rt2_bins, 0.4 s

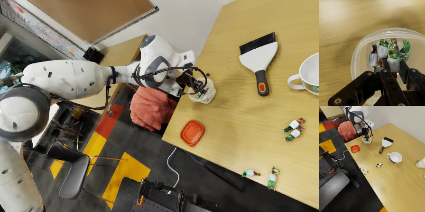R 649 -73 59, 0 1 -100, 47 88 1, 20. Camera 239 -514 631, 37 72 -59, 26 -69 -67

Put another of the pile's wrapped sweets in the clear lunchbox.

0 128 128 128 128 128 128 255
